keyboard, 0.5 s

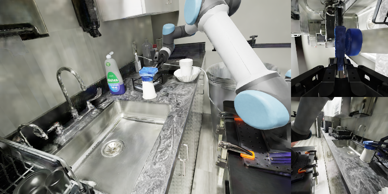R 19 255 837, -44 21 -87, 9 98 19, 11. Camera 421, -7 46 88, 99 15 0

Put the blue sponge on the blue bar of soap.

> f1 z19
